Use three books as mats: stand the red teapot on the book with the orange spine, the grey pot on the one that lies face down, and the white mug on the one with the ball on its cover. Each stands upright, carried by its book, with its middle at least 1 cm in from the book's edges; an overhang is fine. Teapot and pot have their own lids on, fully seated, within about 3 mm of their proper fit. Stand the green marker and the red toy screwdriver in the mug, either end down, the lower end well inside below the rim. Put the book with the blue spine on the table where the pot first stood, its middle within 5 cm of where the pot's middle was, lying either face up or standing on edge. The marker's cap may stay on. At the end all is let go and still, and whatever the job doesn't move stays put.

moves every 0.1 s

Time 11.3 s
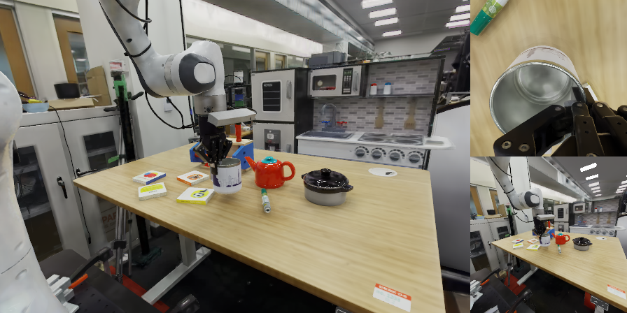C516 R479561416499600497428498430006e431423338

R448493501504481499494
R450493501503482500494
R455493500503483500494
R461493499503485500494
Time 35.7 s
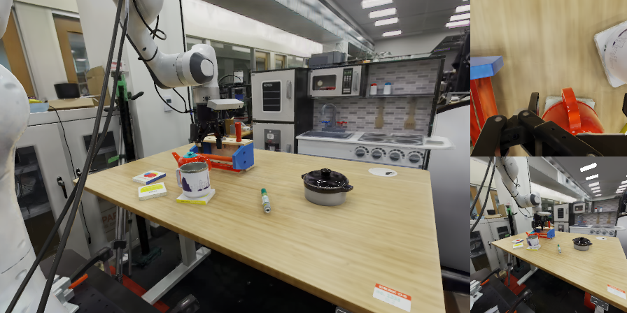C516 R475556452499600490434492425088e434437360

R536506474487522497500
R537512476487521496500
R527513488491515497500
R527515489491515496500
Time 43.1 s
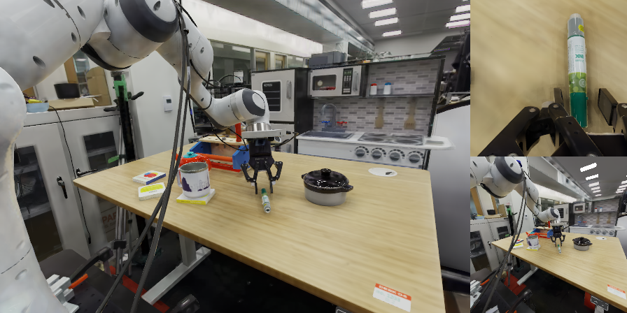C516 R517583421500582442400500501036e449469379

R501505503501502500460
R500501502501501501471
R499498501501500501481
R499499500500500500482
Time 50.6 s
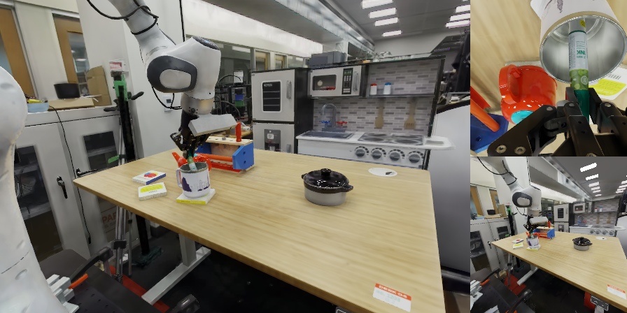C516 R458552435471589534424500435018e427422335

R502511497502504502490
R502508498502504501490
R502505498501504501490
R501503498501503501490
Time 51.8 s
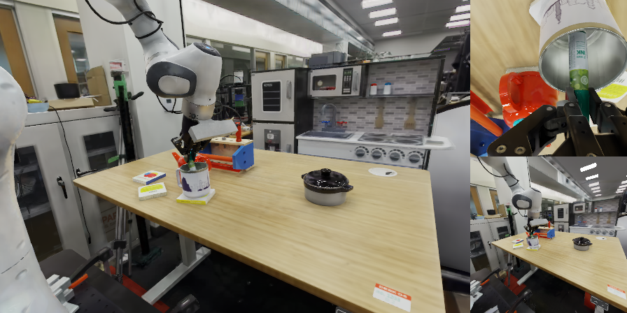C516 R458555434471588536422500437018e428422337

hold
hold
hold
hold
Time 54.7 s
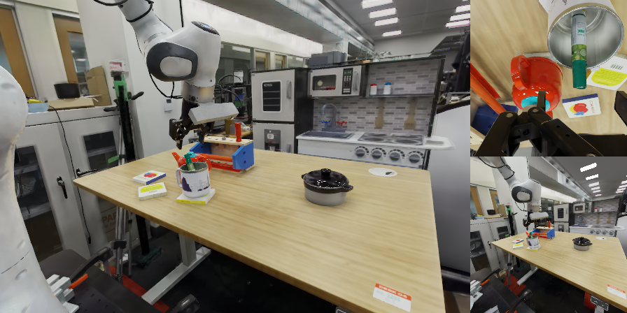C516 R461542436473589537422502437080e426420330

R525475530490501496514
R531489537488501495500
R535499541488501494500
R538506544487501494500
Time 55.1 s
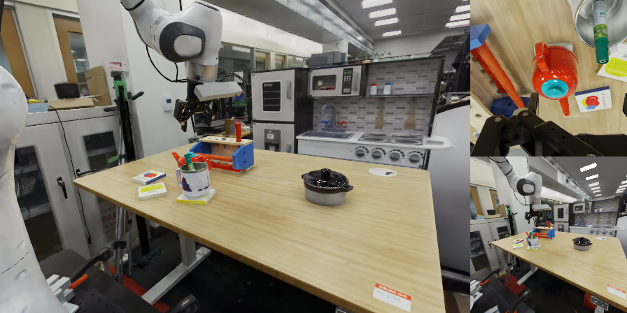C516 R466533444478592532422503437088e427420331

R531513535489501496500
R532513536488501496500
R533512537488501495500
R537508541487501494500
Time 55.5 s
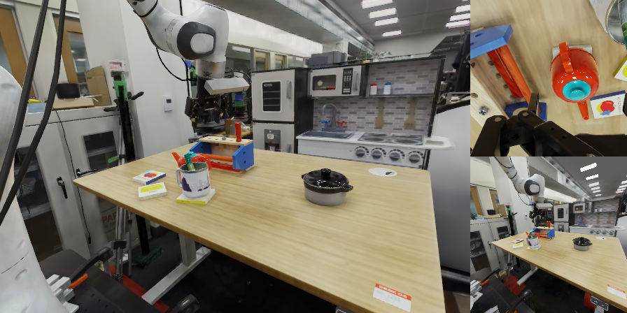C516 R473532454482595526422502437088e430424341

R530508533489501495500
R531509535489501495500
R533510536488502494500
R537508540487502493500
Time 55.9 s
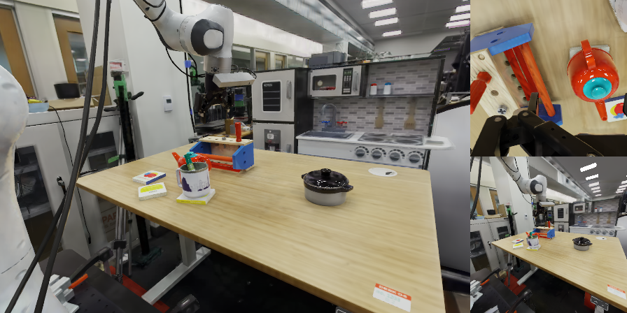C516 R479530463485597520423501436088e433429350

R531510533489502494500
R533511535489502493500
R535512536488502492500
R538510538487503492500
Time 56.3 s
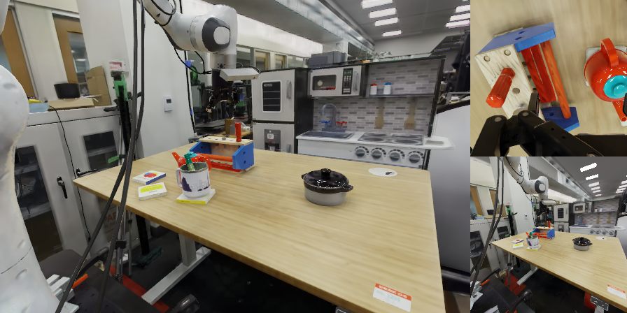C516 R485529472489598515423501436088e436436359

R533511532489503493500
R532512531490503493500
R530514526490503493500
R529513523490503493500
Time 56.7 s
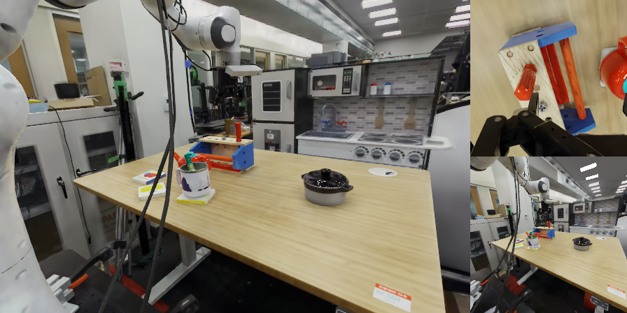C516 R491528480492599509423500436088e439446368

R527513520491503493500
R526513517492503494500
R524515513493503494500
R523515509493503495500
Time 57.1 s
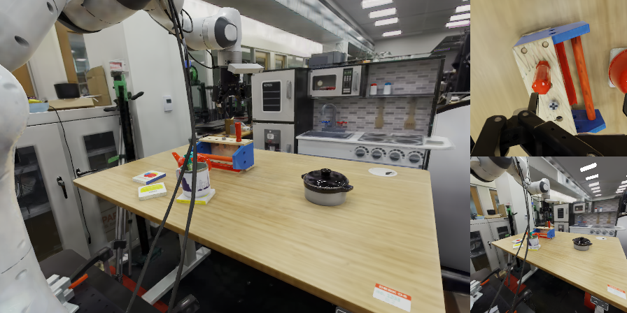C516 R493527485495600506424500435088e442454374

R522515507494504495500
R522514506494504495500
R522514506494504495500
R521514505494504495500
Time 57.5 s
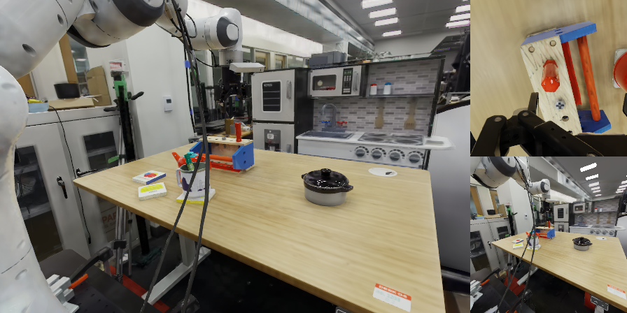C516 R495526488496600505424500435088e444461377

R520516503494504496500
R518517500495504496500
R517518498495504496500e510531509
R516517496496504496500
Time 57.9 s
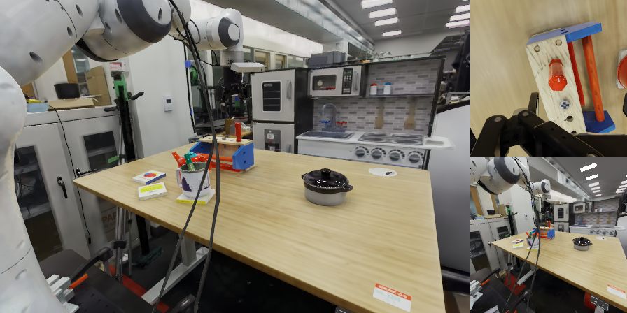C516 R497527489497600503424500435088e446467379

R514515494495504497500
R511512497497504498500
R507507501e505514504
R504502505
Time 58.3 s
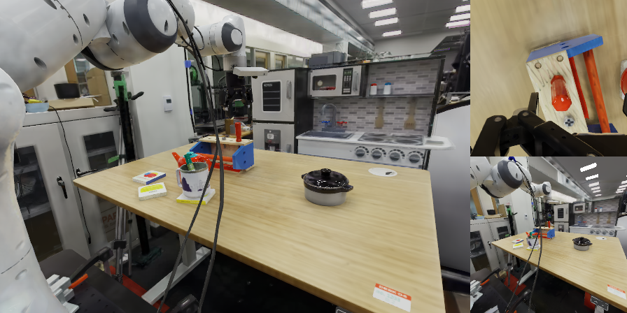C516 R500532487499600499421499438088e447471381

R500497505
R498494503
R498494501
R499497499
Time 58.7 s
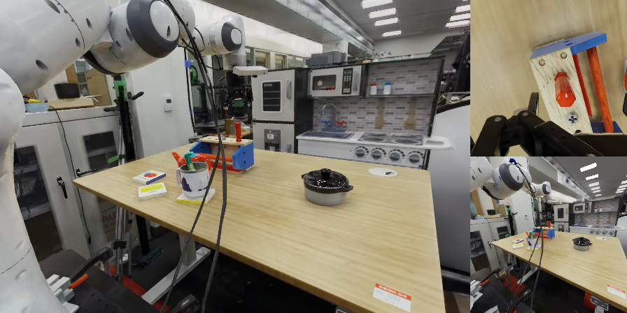C516 R500530489500600500421500438088e448473381

hold
R499501498
R499501498
R499501498
R499501498
R499500498
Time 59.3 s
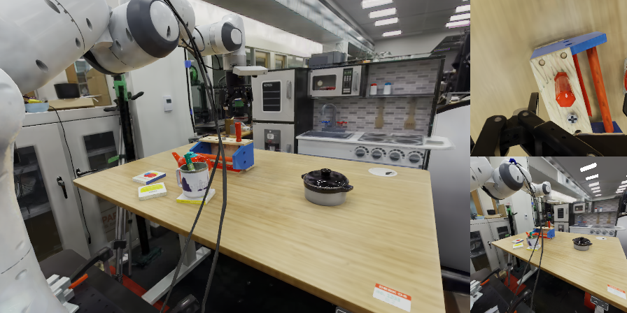C516 R500531488500600500421500438088e448473381

hold
hold
R499498499
R499498500
R499498500
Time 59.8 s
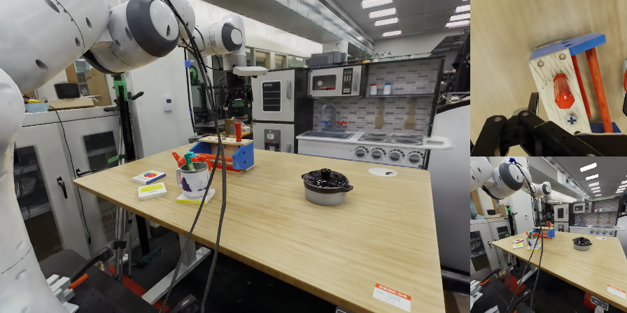C516 R500531488500600500421499439088e448473381

R499498500
hold
hold
hold
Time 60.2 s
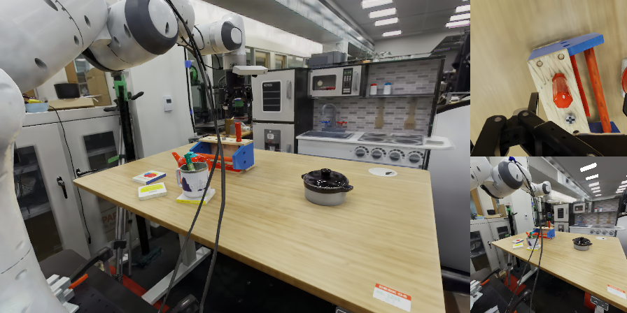C516 R500530488499600499421499439088e447472381

R500501502
R501501502
hold
hold
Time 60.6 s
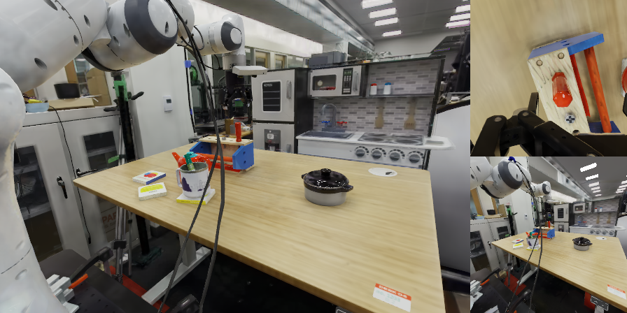C516 R499530488499600500421499438088e447471381

R501502505505506501462
R501504509509513503462
R499506510512519506463
R493505508513522509479
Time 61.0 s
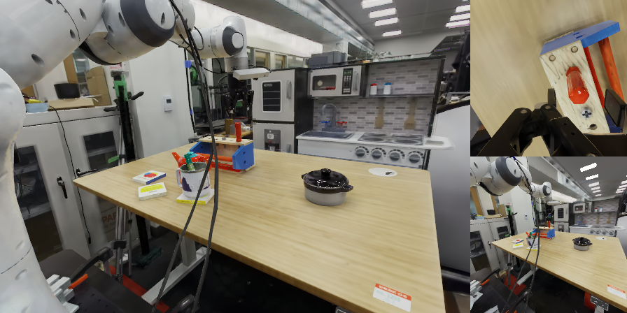C516 R502532492500600509415505447053e447467379

R491506506513523511494
R490509506512523512500
R489516502509517510500
R490523501505511508500
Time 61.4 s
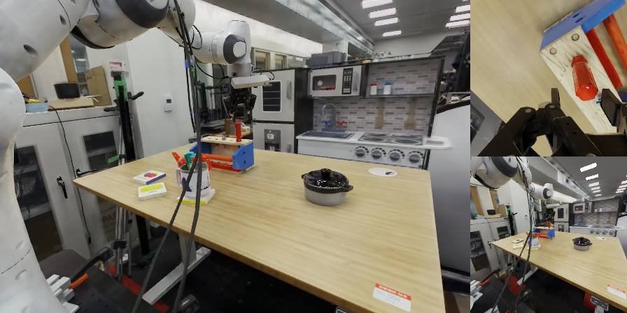C516 R502536494496598520407504464049e445461376

R491524500503507506500
R492522501502505505500
R494512502502504504500
R495505503502503504500
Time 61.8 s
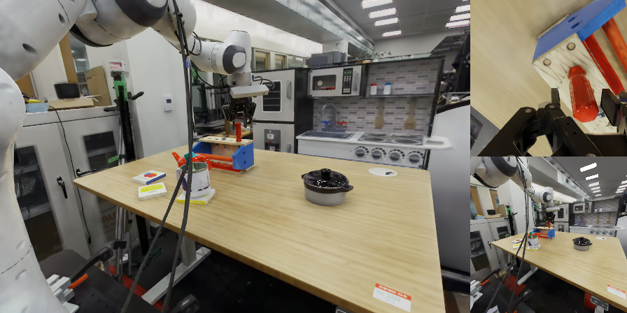C516 R501543493495598521406502466049e445460376

R495499504502503503500
R496497505502503503500
R496497505502503503500
R496497505502503503500
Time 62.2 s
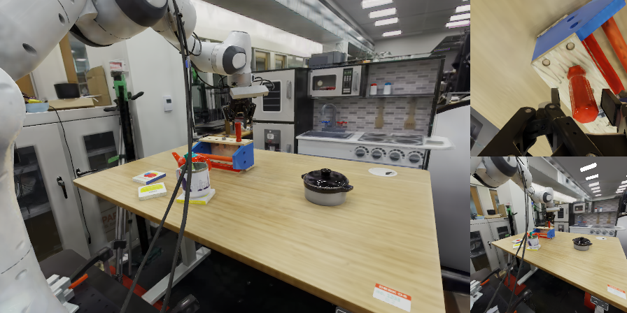C516 R500543494494597521406501467049e445460376

R496497504502502503500
R498498503
R499499501501501501460
R500499501500500500460
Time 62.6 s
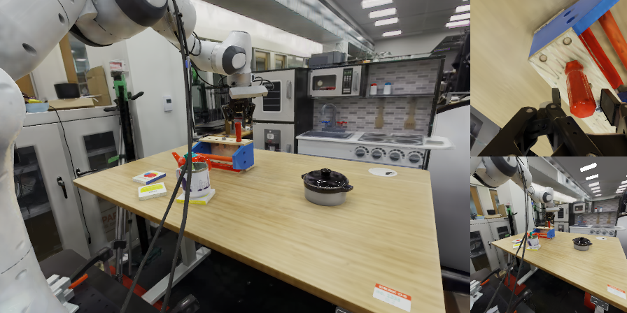C516 R499542494492597523405500469040e445460376

R501500500500500500460
R501500500500500500468
R501500499500500500476
R501500499500500500476
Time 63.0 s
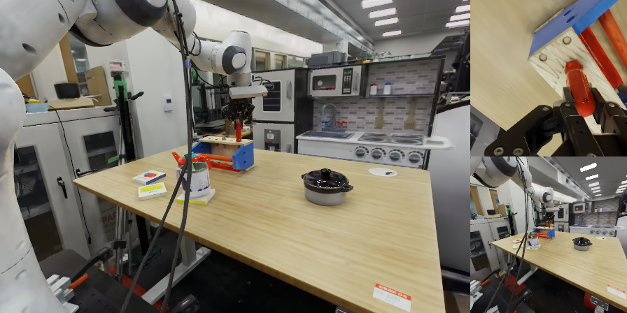C516 R499542494492597523405500469024e445459376

R501500499500500500476
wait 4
R500491500
R500481500
R500464500
R499450499
R499445498
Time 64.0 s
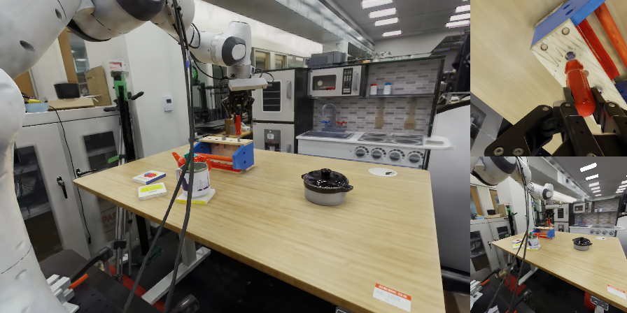C516 R499533495492597525405500469024e445457375

R501447498
R502465498
R503484498497500499490
R505499498497500498490
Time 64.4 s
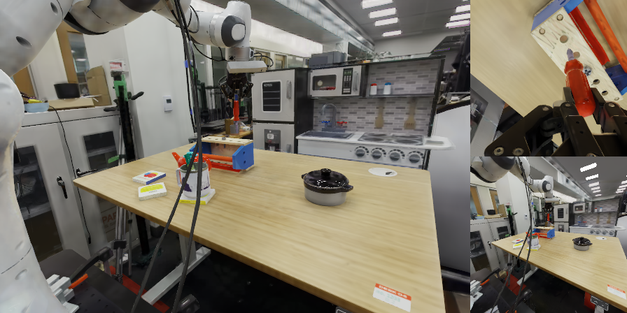C516 R498520495491596526405499468024e445455373

R505505498497500498490
R505506499497500498490
R505506499497500498490
R505506499497500498490
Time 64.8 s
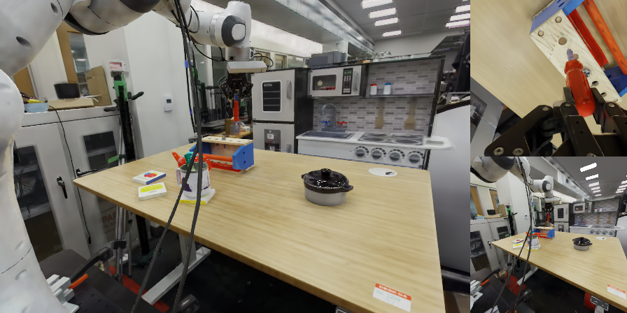C516 R498521494490597524405498468024e445455373

R506504501498500497490
R504502502
R502501502
R500499501
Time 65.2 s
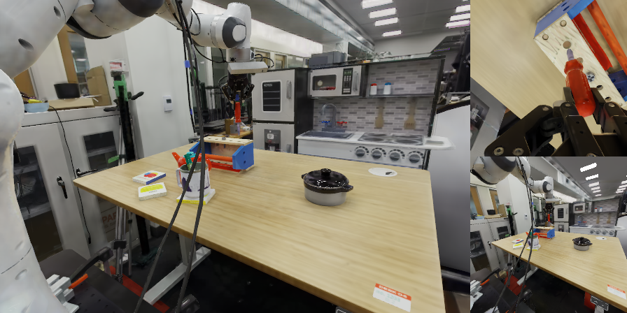C516 R500522494492597523405500468024e445457374

R499499501
hold
hold
hold
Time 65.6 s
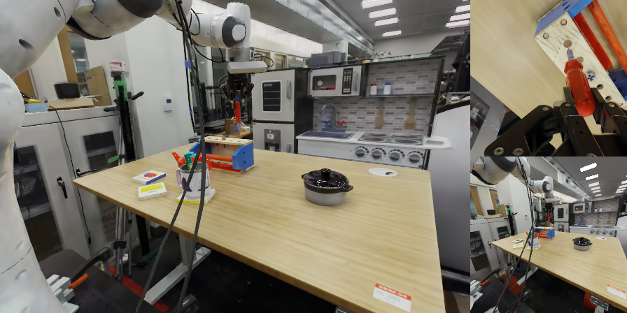C516 R500522495493597523405500468024e445457374

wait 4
R496501490499500502490
R493501481499500503490
R487501467498500504490
R480499456499500506490
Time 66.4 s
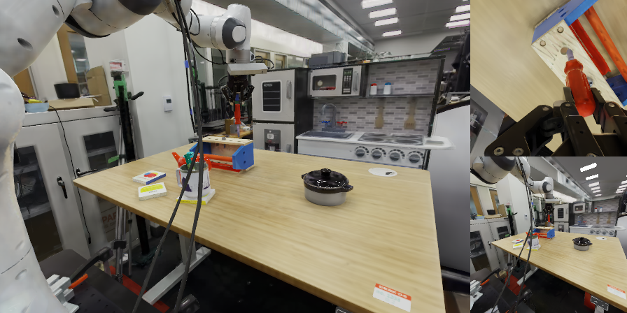C516 R499524491492597521405498469024e445455373

R477495451499499506490
R472493446500499507490
R469493444501498507490
R468495443501498508490
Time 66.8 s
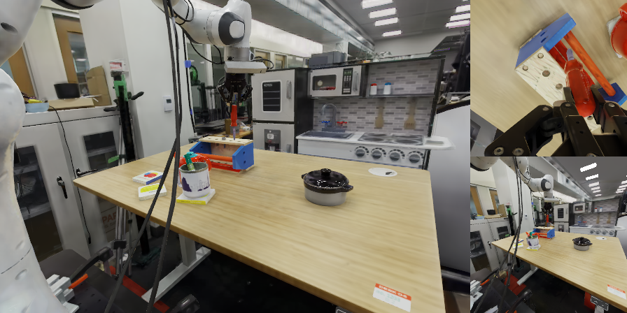C516 R495523479488598517404493471024e441444365

R471496454502497507490
R471496455502497507490
R471497456503498507490
R469498453503498508490
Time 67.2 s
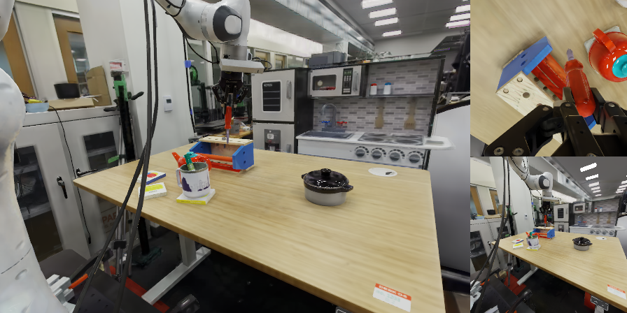C516 R490524466483598514405488471024e438436357

R473497461504498507490
R472496459504498507490
R472495457504498507490
R470496453504498508490
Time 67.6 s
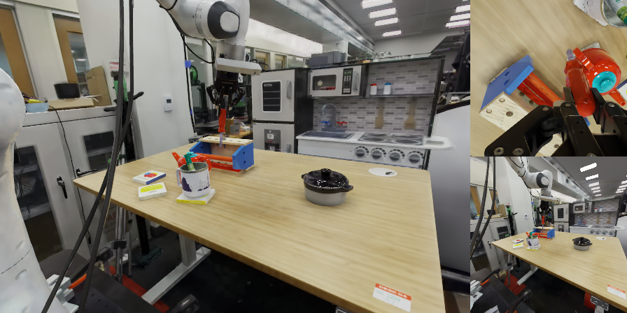C516 R486524455479597512406483472024e436430350

R473495461505498507490
R472495459505499507490
R471495457505499508490
R470496453504499508490
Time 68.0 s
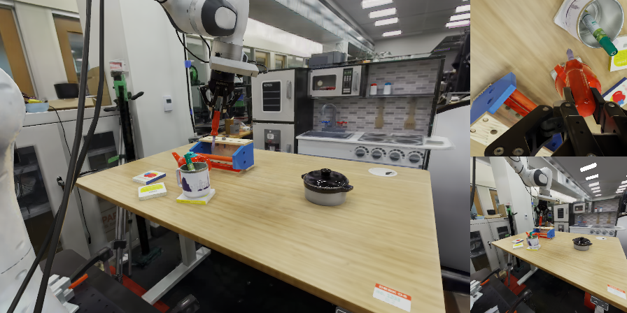C516 R481524444474596510407478472024e433425342

R474496462505498507490
R473498460505498507490
R472500458504498508490
R475500467504499507490
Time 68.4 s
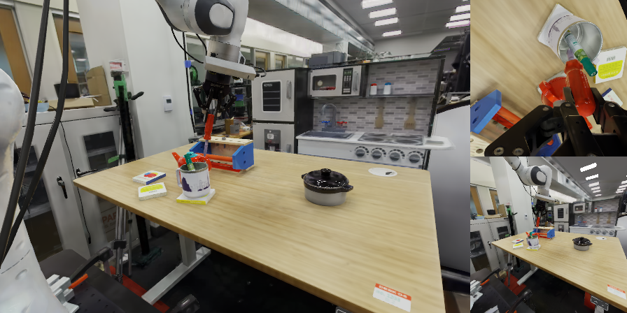C516 R477526433470595509408474472024e431422335

R478509477505499506490
R480517487506499505490
R482527492506499503490
R482535495506499502490
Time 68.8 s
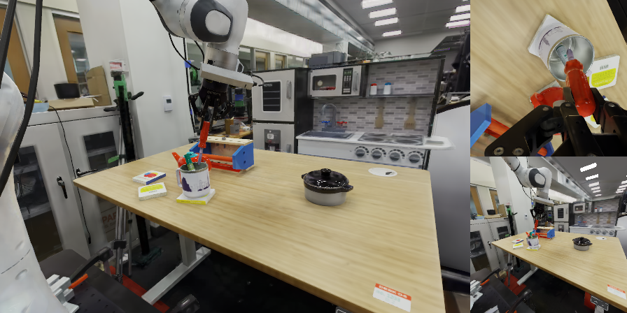C516 R474531428468594509408471473024e430421333

R482538497506499502490
R481539499505498502490
R485530501505498502490
R487527502505499502490
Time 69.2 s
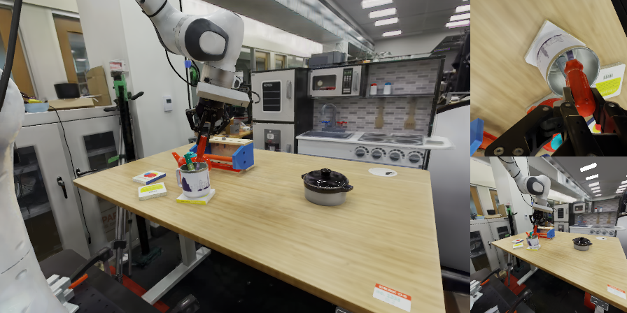C516 R471541426467594509408471472024e431422335

R488523503505499502490
R489521503505499502490
R489519502505499501490
R490514503505499501490
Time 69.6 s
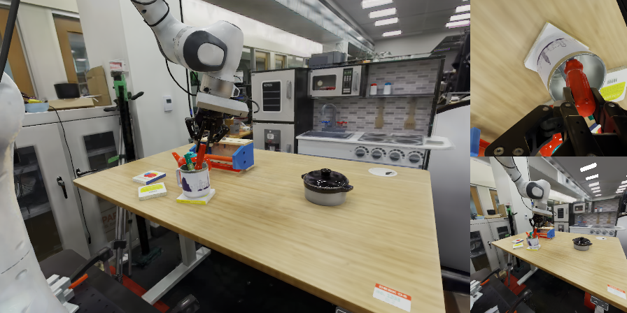C516 R470547426467594509409471472024e431423337

R490512503505499501490
R490511503505499502490
R490511503505499502490
R490512502505499501490
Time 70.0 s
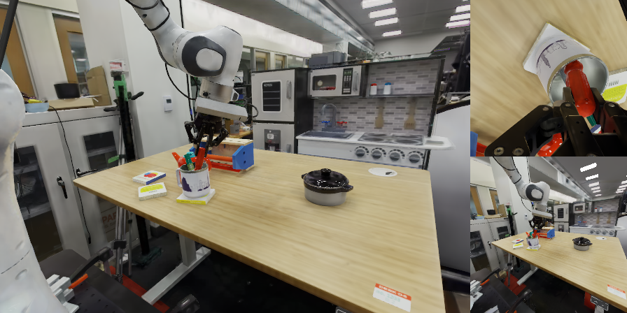C516 R469550426467594509409471472024e431423338

R491513502504499501490
R491510502504499501490
R491507503504499501490
R492505504505500501490
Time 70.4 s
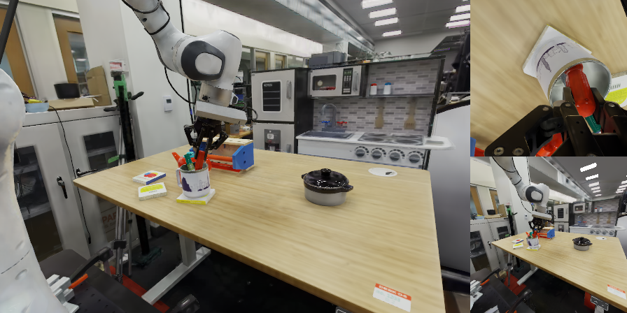C516 R468552426467594509409471472024e432424339

R493503504505500501490
R493503503505499501490
R493503502505499501490
R494502501504499501490
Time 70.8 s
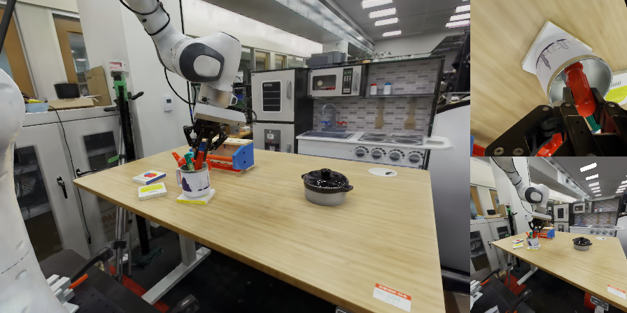C516 R468553427467594511409471471024e432424339

R495501500
R497499500
R499497500
R500496499
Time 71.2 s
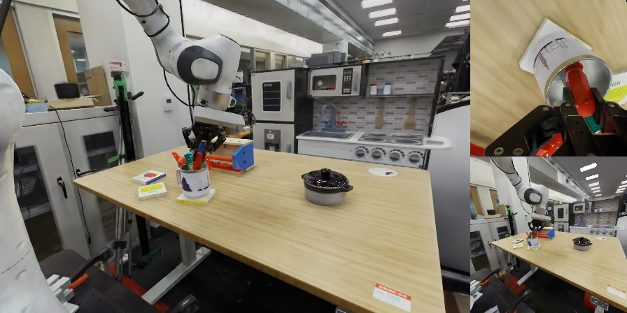C516 R467553427466593513409471470024e432424339

R500496499
R500496499
R500496499
R500497499
R500497499
R500499498
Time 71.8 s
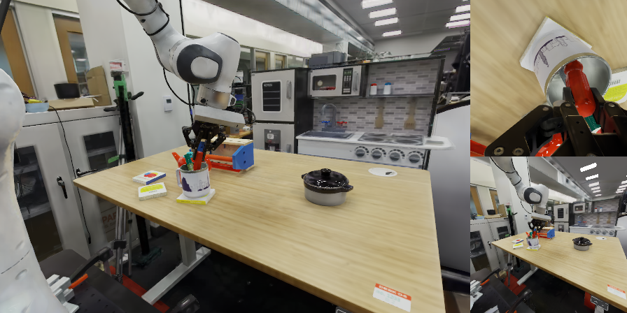C516 R467553427466593513409471470024e431423339

R499500498
R499500498
hold
hold
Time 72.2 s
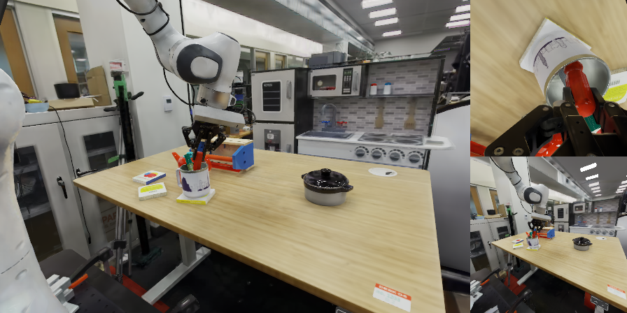C516 R467553427466593513409471470024e431423338

hold
hold
R500500500499500500529
R500500500499500500529
R500500499499500500529
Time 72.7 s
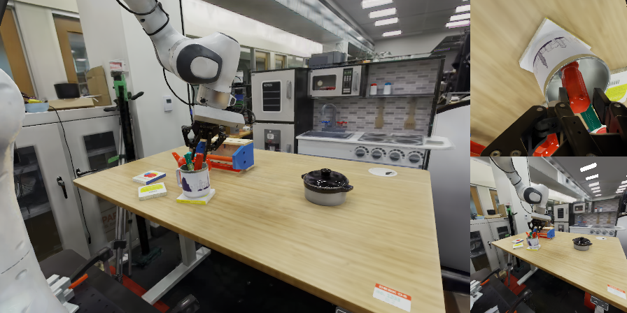C516 R467553427466593513409471470039e431423338

R500500499499500500520
R500500499499500500508
hold
hold
